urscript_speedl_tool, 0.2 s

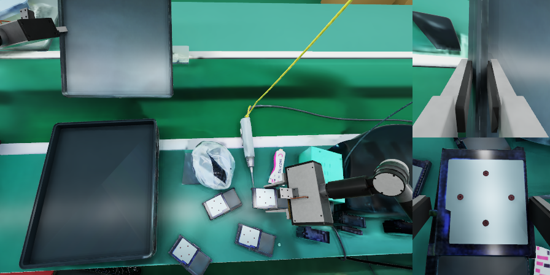R 215 650 98, -56 83 2, 4 1 100, 64. L -414 454 549, 29 52 80, 93 -34 -12, 9. Camera 741, 3 91 42, 100 -4 0

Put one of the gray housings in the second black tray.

speedl(in_tool([0.033, 0.000, -0.050, 0.00, 0.00, 0.00]), a=5) # right
rq_move(182) # right
speedl(in_tool([0.000, 0.000, 0.000, 0.00, 0.00, 0.00]), a=5) # left
rq_move(255) # left
